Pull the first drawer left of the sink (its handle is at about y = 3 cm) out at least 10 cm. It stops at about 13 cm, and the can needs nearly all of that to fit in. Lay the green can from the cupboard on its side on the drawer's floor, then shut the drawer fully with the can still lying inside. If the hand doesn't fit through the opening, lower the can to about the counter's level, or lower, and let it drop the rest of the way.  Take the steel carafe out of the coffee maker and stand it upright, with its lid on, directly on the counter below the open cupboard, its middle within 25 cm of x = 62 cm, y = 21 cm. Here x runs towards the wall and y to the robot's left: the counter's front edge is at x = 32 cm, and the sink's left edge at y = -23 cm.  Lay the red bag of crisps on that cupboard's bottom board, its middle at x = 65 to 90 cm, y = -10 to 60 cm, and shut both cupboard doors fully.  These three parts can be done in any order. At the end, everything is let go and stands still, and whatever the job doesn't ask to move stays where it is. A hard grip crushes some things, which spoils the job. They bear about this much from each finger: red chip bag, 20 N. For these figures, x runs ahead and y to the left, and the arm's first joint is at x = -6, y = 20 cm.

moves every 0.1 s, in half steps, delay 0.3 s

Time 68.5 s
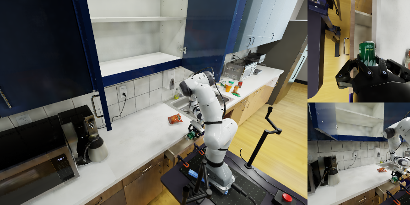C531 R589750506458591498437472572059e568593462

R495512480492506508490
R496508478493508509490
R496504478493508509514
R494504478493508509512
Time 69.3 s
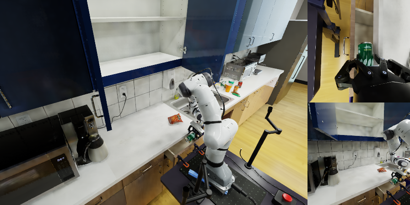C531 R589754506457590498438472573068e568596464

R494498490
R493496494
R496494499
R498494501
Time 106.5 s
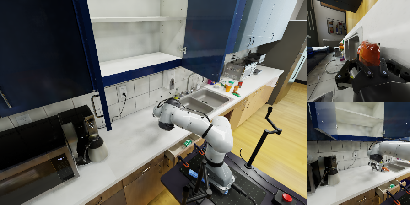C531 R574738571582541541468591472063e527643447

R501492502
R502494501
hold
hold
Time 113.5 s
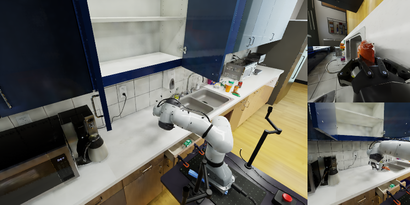C531 R575734572582541541469591472044e527641447

hold
hold
R497478495504500495500
R493458488507500490500
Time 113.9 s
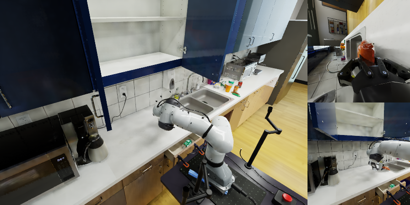C531 R575734572582540541469591472044e527641446

R488422476511500482500
R484396462515500477500
R479370448515500475500
R475354439518502474500
R476346435518502474500
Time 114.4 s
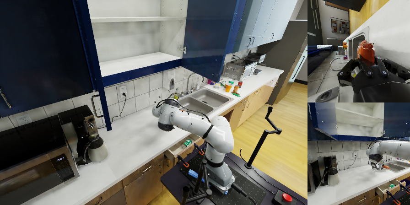C531 R574727572583535544475593474044e525640442

R477344433518502474500
R478344436517500476500
R480346438517500476500e491450412
R479346440519500476500e496452416
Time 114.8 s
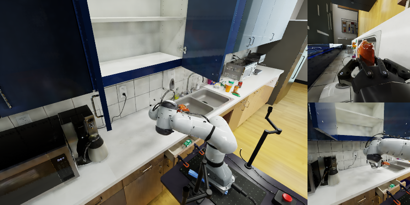C531 R570709566585521548487597481044e521636431

R477346442519500476500
R474344443519500476500
R470342442519498476500
R468340443519498478500
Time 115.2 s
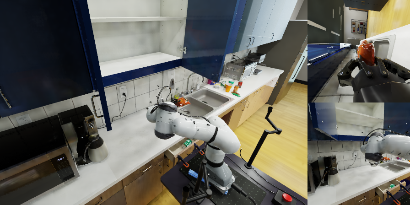C531 R567683557586502550503599490044e518631416

R466340445519496478500
R462338450516496480500
R461336454514496481500e521454433
R457334459513494485500e525446440
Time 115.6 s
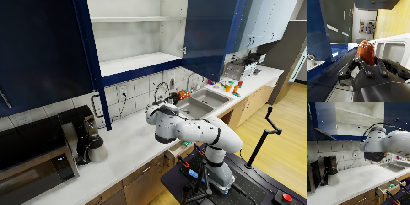C531 R564660549584487552517599499044e519627404

R456334465509492490500
R456334471505492495500
R453332476505490497500
R450332486502488501500
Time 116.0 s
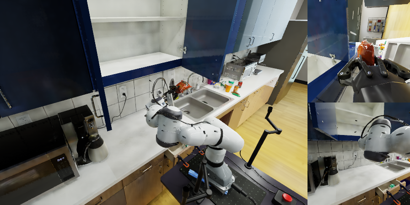C531 R560637543580473554528596507044e521623393

R446334493499484504500
R443334503496482507500
R438332508493480510500
R434328513492478512500e562400492
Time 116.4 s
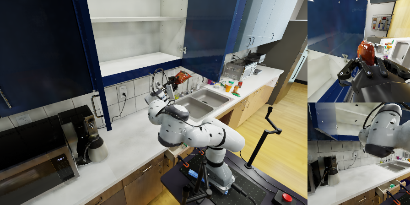C531 R556613540577469556531595510044e525615386

R440370512495482511500e550418499
R440368514492482512500
R435358517492480514500
R426330519492476514500
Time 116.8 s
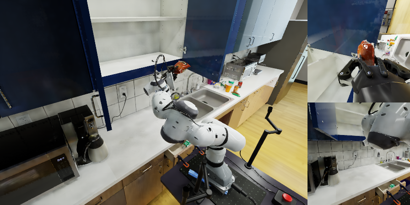C531 R552592540573472563528595509044e531606383

R435358511495480511500
R420366526490478514500
R402372539487472517500
R408392533490476514500
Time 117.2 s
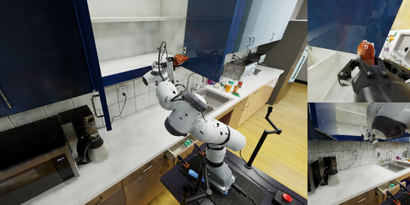C531 R547576543569479569523597506044e537596384

R406414538489478516500
R404442546487478517500
R391460555484476519500
R403460544487480515500
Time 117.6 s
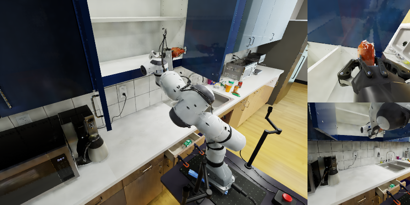C531 R541566548564487576519598502044e543588388

R403462544488480513500
R398466546486478515500
R390474550486476515500
R404470540488480513500
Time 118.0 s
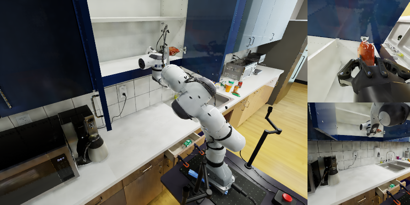C531 R532565557557498582512599493044e547583397

R403470542488480513500
R398474544486480513500
R391478549484476514500
R404474538489480511500
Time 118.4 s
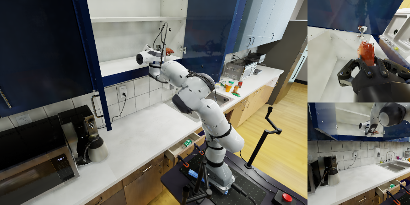C531 R523568565550508586508599486044e548581407

R414482534487482511500
R419490529485484510500
R420498527485486510500
R427500523485488508500
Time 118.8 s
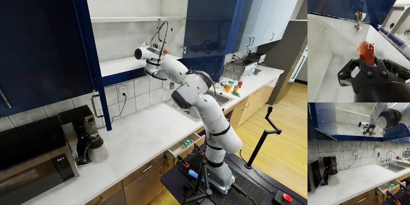C531 R514570573543518588503598478044e549582416

R439494510490492506500
R449500503491494504500
R453506497489496501500
R453512497489498501500
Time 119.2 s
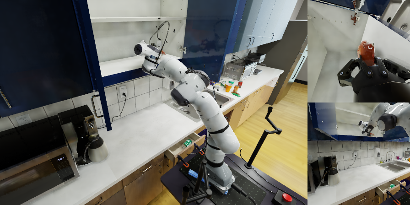C531 R508572579536527589499596471044e549583424

R455514498489498501500
R457514498489498501500
R458514501490498499500
R458516501490500499500
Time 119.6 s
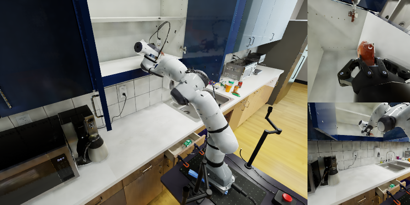C531 R506573580534532588497594467044e549584427

R459512499492500498500
R460510495
R460508493
R461506491
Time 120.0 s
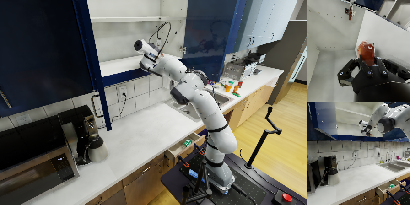C531 R505575582534536587495593463044e549585430

R463506492
R463506492
R467502493
R474498495
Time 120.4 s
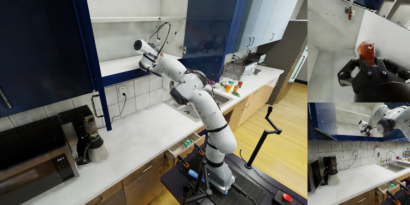C531 R505575582534537587495593463044e548586431

R484496498
R496496499
R502496501
R504496499
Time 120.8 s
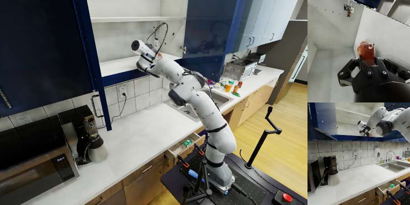C531 R501576581534537586497592461044e546588432

R504498499
hold
hold
hold
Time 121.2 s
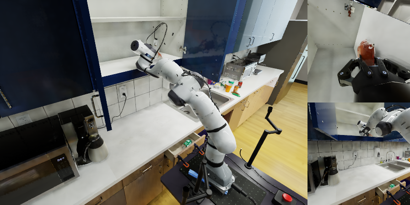C531 R500576581535537586497592462044e546589433

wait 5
R499504498
R499504498
hold
hold
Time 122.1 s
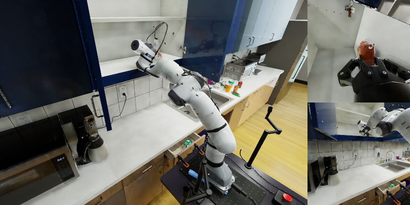C531 R501575581534537586497592462044e546588433

hold
hold
hold
hold
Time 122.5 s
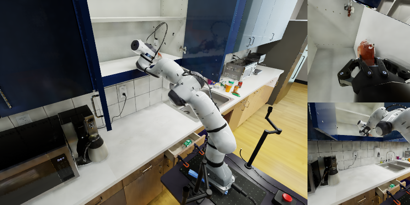C531 R500576581534538586496592461044e546588432

R499496502502500501511
R499494502502500501511
R499492502502500501519
R499490502502500501510
R489486474502500501509
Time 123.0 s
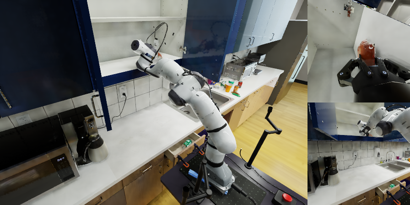C531 R501576581534538586496592461051e546588432

R477480448
R478482446
R481482434
R487486436
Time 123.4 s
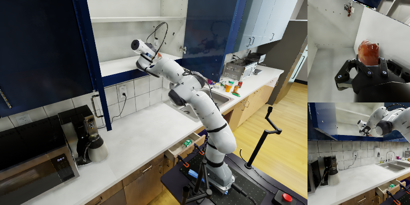C531 R500575580533538586496592461065e547588431

R492486440502506501500
R500490456502506501500
R502490461502506501500
R505490468503508503500
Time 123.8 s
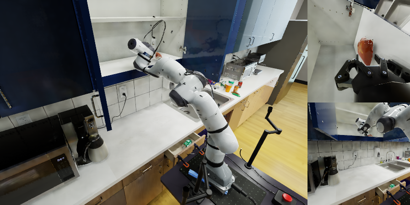C531 R494572571532538587498592461065e547585426

R504488470503508503500
R504488470503508503500
R506488472506508502500
R505486474506508502500
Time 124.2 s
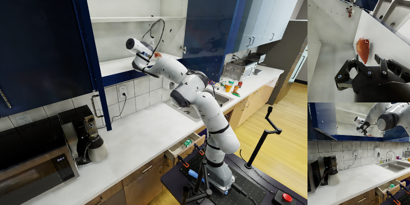C531 R492572565531539587499592460065e548583422

R505488476506508502500
R505486476503506503500
R507486481505506504500
R510486486505508504500
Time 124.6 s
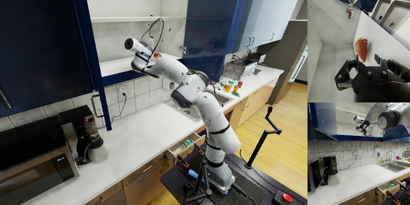C531 R491572562532538587499592460065e548583420

R511488491505508504500
R512488493506508502500
R512488495506508502500
R510488494506508502500
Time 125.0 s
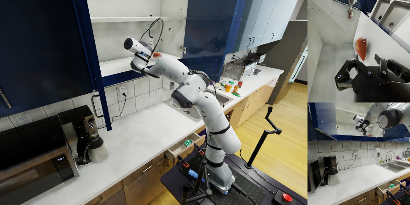C531 R490571560531539587499591460065e548582419

R508488494504506501500
R503490497
R501492498
R500494500
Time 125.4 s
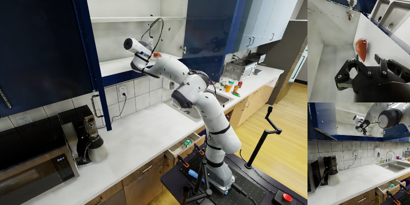C531 R492571559533538586497592461065e548582418

R500494500
R498496501
R498496501
hold
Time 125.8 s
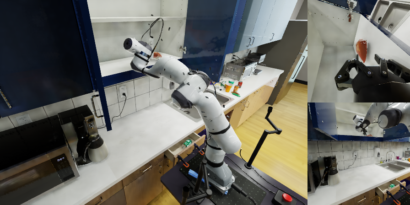C531 R492570559534538586497592461065e548582418

hold
hold
hold
hold
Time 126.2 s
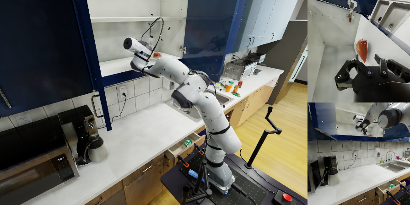C531 R492570559534537586496592461065e548582418

hold
hold
hold
hold
hold
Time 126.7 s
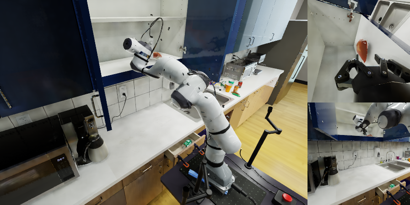C531 R492570559534537586497592462065e548582418

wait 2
R496502468497502503500
R494502438494506507500
R494500411493510509500
R493498421493508509500
R498498418493508510492
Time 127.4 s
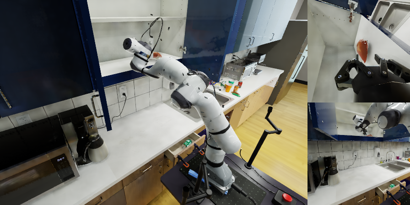C531 R492569558535537586497592462065e548582418

R502500418492510512492
R507500408492512514493
R504500426492510512500
R501504423492508512500
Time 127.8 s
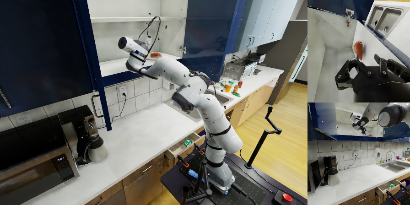C531 R490569546539540583493591460060e548582413

R497510420492508514500
R496516412489510516500
R495514428492508514500
R490522431491506518493
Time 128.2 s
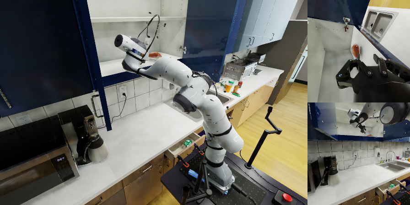C531 R489568534542544580487590458057e549581409

R486532430488504520493e530480483
R482542422488504522495
R484538437488502520500
R477552440486500521500
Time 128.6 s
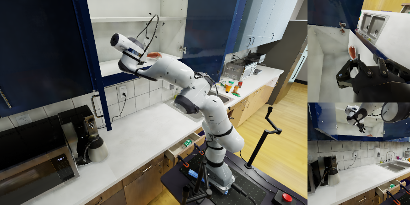C531 R488570523543548577482588456055e549580405

R472566442485498523500
R469578439483498524500
R476568452486498521500
R473574455484496520500
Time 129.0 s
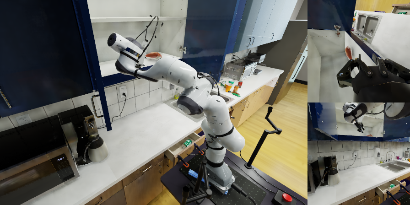C531 R484574513540554574474584453050e551579402

R469580456483496522500
R461590454482494526500
R467576464487494523500e552468508
R462578465487492525500e557468512
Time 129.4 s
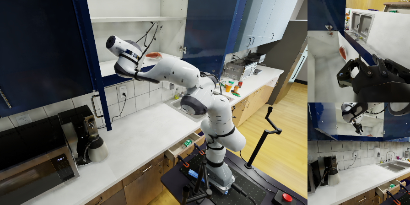C531 R480582505536560572468580449050e554578399

R458582463486490527500
R454588458484490527500
R462576465487490523500
R461578462487490523500
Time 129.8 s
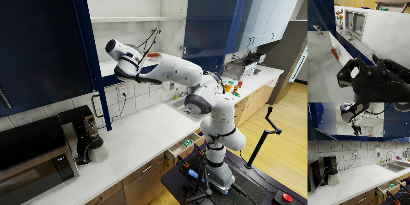C531 R475591499530566569461574445050e557576398

R457584459485490525500
R454592456484490527500
R463578463485492523500
R461580460485492523495
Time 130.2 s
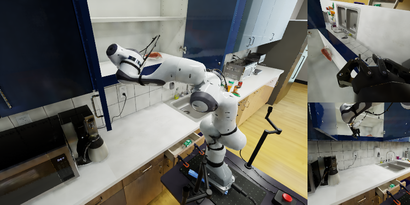C531 R470600494522571567457568441050e561573399

R458584455485492525495
R454592450482492526500
R462578456483492522500
R463580454483492522495e539482538
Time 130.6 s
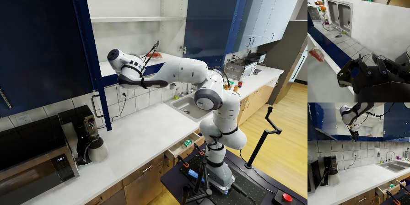C531 R464609489514575564453562438047e565572399

R460582451483492524495
R455590446482492526500
R466574457485492523500
R466576457485492523500
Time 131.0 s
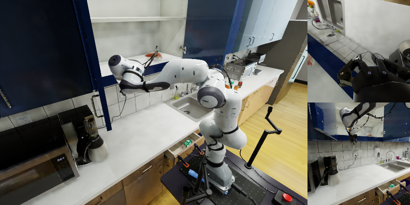C531 R459618484506579561449555434042e567570401

R461578452485492523500
R457586445483492524500
R468574452484494520500
R468576450484494520500
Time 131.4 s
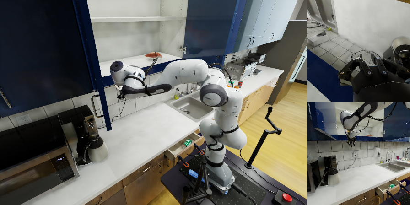C531 R453628479496582558446547430040e569570402

R464578449483494522500
R460586443483494524500
R469572454486496519500
R471574457486496519500
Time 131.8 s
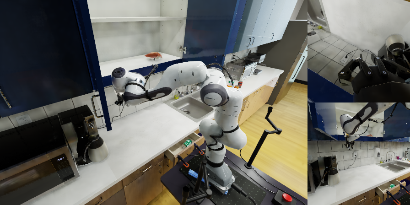C531 R447637473488583554445539426040e569570402

R464578457486496521500e490504499
R459586453485496523500
R470572465489496518500
R470572465489498518500
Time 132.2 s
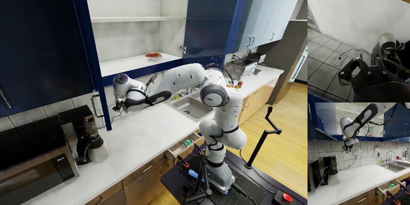C531 R441646466478585548444529423040e568570401

R468574460488496520500
R461582454487496523500
R472568465491498518500
R470570465491498518500
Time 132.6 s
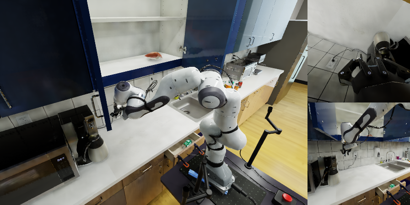C531 R436655461470585543444521420040e565571400

R467570462491498518500
R461576454490496520500
R472564465491496516500
R470564465494496515500
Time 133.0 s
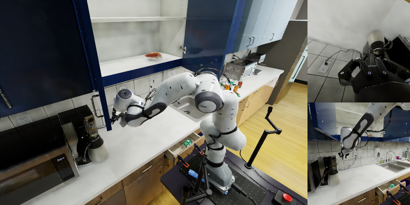C531 R430665455462584539444512418040e561574397

R467564462496496515500
R461566454496496515500
R471556463497496512500
R467556462497496512500
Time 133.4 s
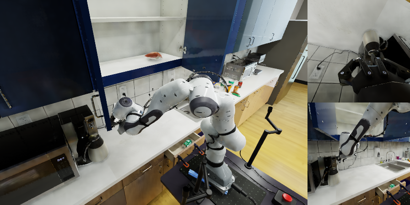C531 R424674449455582535444505417040e555578394

R459554460499498512500
R451556453498498514500
R458544463499500512500
R455548460501500511500
